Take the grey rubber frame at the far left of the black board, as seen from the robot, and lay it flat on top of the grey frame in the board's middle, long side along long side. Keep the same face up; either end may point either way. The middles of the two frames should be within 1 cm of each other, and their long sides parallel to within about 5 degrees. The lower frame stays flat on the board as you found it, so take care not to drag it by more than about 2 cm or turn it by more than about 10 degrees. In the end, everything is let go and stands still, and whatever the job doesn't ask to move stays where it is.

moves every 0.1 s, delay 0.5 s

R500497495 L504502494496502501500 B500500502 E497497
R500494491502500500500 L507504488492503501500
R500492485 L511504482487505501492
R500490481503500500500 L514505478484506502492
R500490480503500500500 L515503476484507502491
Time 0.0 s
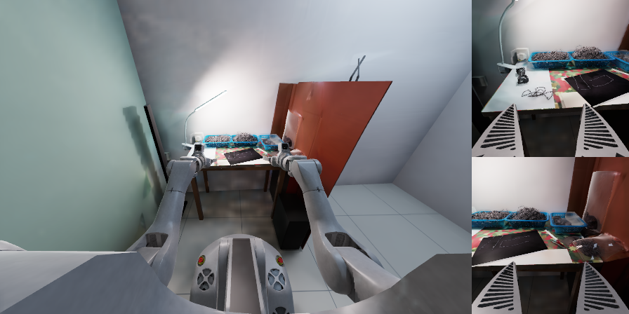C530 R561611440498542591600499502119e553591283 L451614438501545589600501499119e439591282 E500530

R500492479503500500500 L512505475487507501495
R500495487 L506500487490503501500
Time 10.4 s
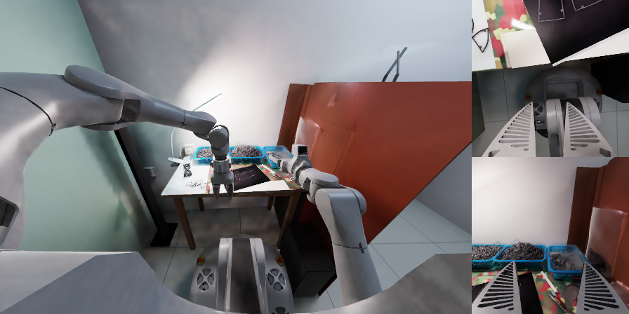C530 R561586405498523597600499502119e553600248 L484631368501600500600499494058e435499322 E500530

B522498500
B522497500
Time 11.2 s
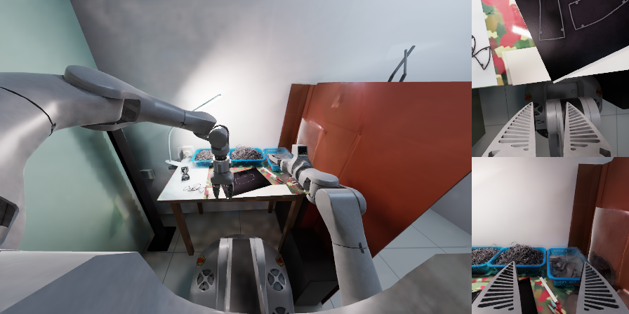C530 R561586405498523597600499502119e553600248 L484631368501600500600499494058e435499322 E500530

B523498500
B522497500
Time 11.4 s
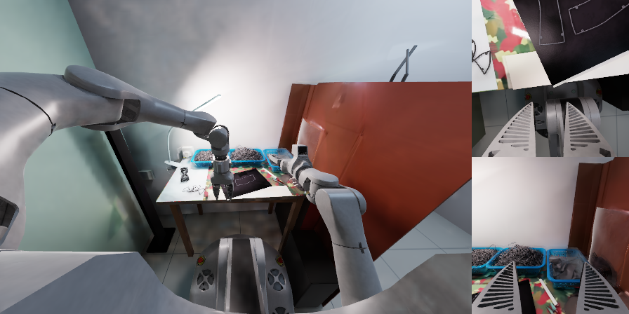C530 R561586405498523597600499502119e553600248 L484631368501600500600499494058e435499322 E500530

B522497500
B522497500
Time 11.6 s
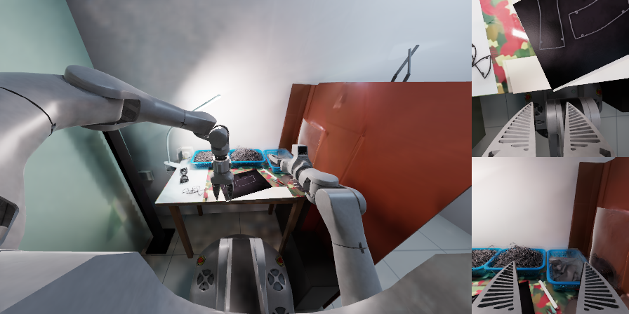C530 R561586405498523597600499502119e553600248 L484631368501600500600499494058e435499322 E500530

B522497500
B522498500
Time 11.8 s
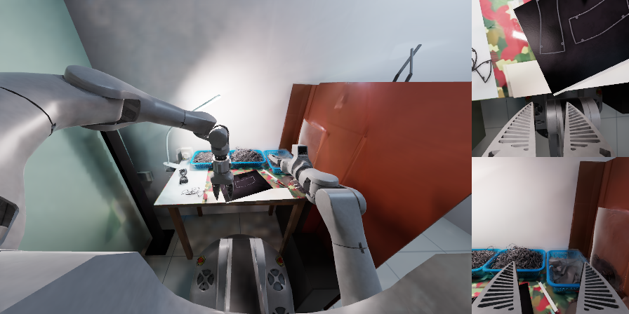C530 R561586405498523597600499502119e553600248 L484631368501600500600499494058e435499322 E500530

B522498500
B522498500
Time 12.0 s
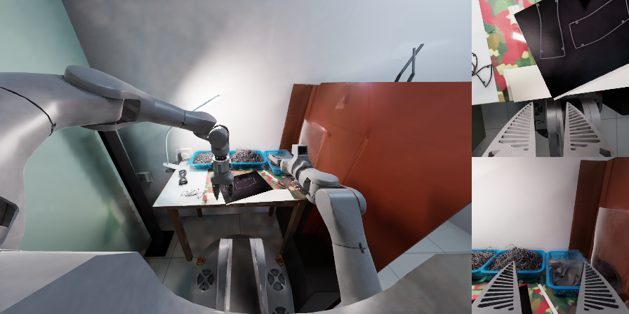C530 R561586405498523597600499502119e553600248 L484631368501600500600499494058e435499322 E500530

B522497500
B522497500
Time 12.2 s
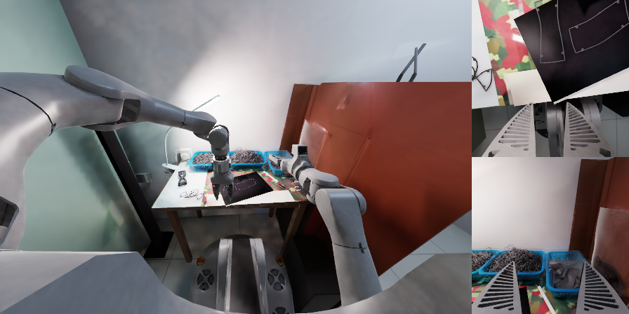C530 R561586405498523597600499502119e553600248 L484631368501600500600499494058e435499322 E500530

B522497500
B522497500
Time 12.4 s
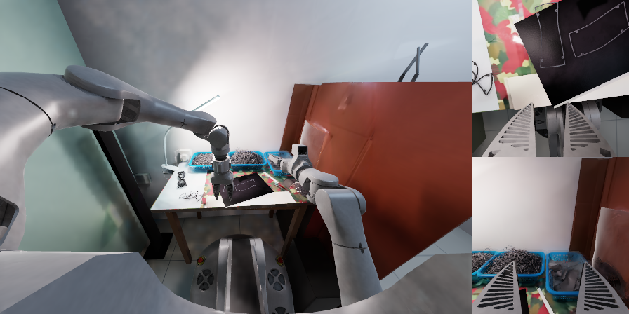C530 R561586405498523597600499502119e553600248 L484631368501600500600499494058e435499322 E500530

B522498500
B522498500
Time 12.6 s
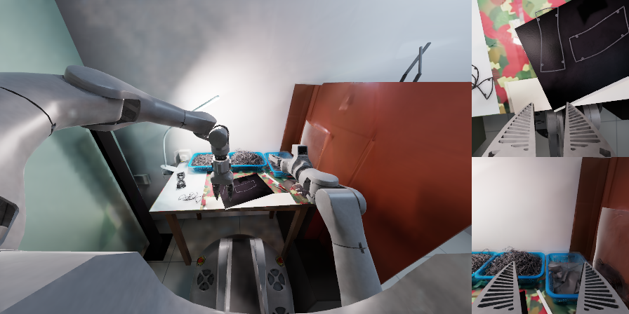C530 R561586405498523597600499502119e553600248 L484631368501600500600499494058e435499322 E500530

B522498500
B522498500
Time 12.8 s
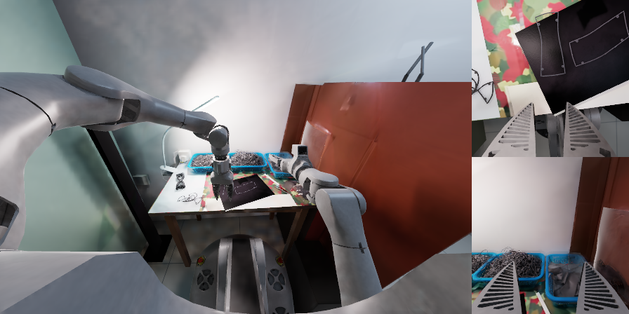C530 R561586405498523597600499502119e553600248 L484631368501600500600499494058e435499322 E500530

B522497500
B522497500
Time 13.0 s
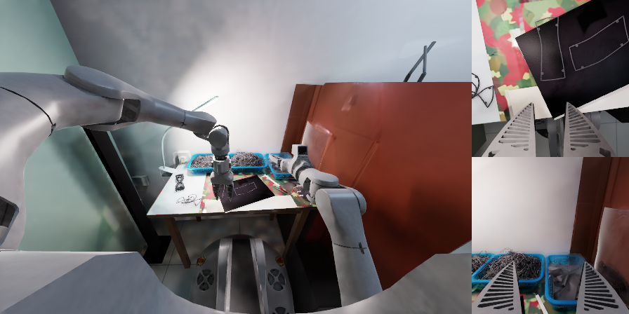C530 R561586405498523597600499502119e553600248 L484631368501600500600499494058e435499322 E500530

B522497500
B523497500
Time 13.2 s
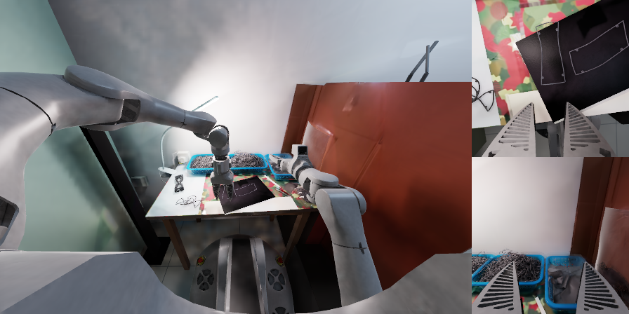C530 R561586405498523597600499502119e553600248 L484631368501600500600499494058e435499322 E500530

B523498500
B523498500
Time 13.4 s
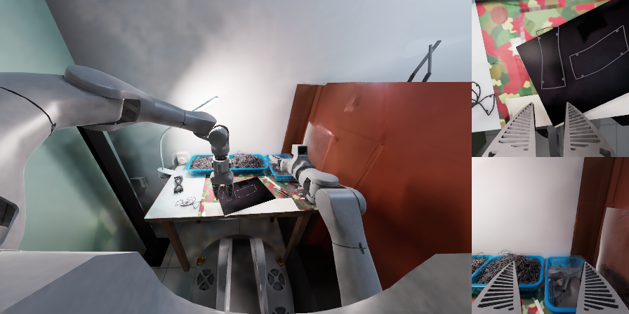C530 R561586405498523597600499502119e553600248 L484631368501600500600499494058e435499322 E500530

B522498500
B522497500
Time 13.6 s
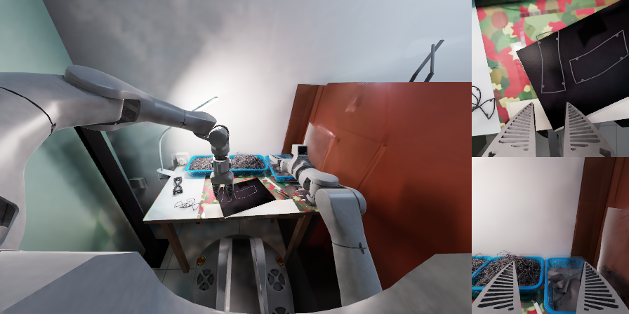C530 R561586405498523597600499502119e553600248 L484631368501600500600499494058e435499322 E500530

B522497500
B522497500
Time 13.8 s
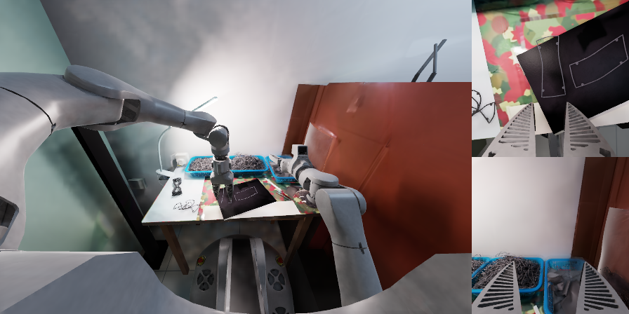C530 R561586405498523597600499502119e553600248 L484631368501600500600499494058e435499322 E500530

B522497500
B522498500
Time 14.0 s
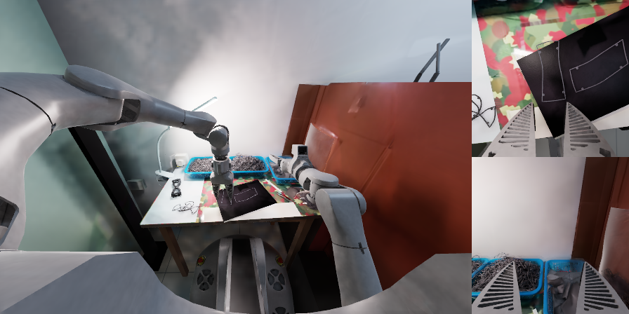C530 R561586405498523597600499502119e553600248 L484631368501600500600499494058e435499322 E500530

B522498500
B522498500
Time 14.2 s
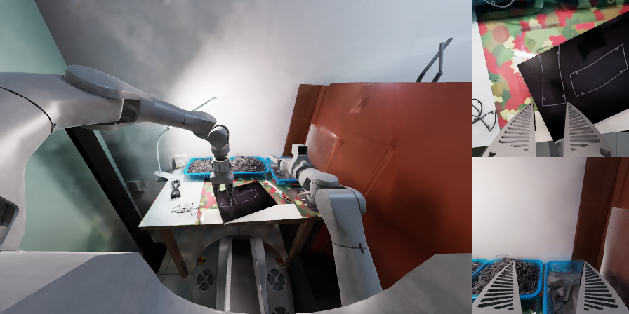C530 R561586405498523597600499502119e553600248 L484631368501600500600499494058e435499322 E500530

B522498500
B522497500
